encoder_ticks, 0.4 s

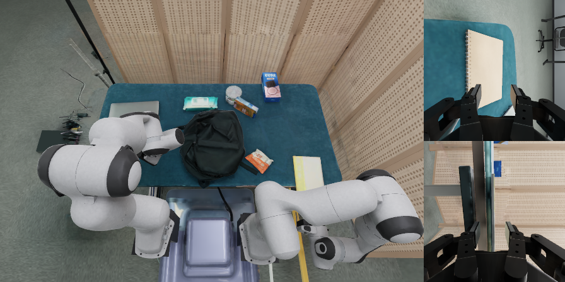R joints -78 53 -21 -141 86 74 33, 177 -530 1, 100 0 -1, 1 -1 100, 36. L joints -4 -9 -1 -165 68 121 82, 306 382 131, -1 80 -60, 13 60 79, 42. Camera -128 -40 1134, 46 3 -89, 5 -100 -1
1166,2649,1809,445,3027,2894,2427,36,2001,1942,2038,176,2818,3428,2979,42

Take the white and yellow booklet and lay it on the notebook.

1171,2643,1819,441,3048,2899,2433,0,2001,1942,2038,176,2818,3428,2979,42
